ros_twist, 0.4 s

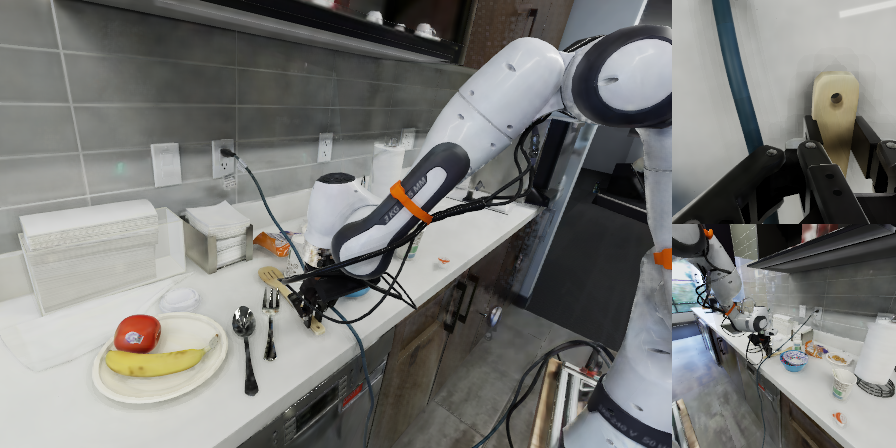R 565 133 18, 6 -2 -100, 30 95 0, 25. Camera 189 635 535, 52 -75 -40, -79 -60 11

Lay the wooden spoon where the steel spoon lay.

twist: {linear: {x: 0.000, y: 0.000, z: 0.000}, angular: {x: -0.01, y: 0.00, z: 0.00}}
gripper: {position: 0.040}
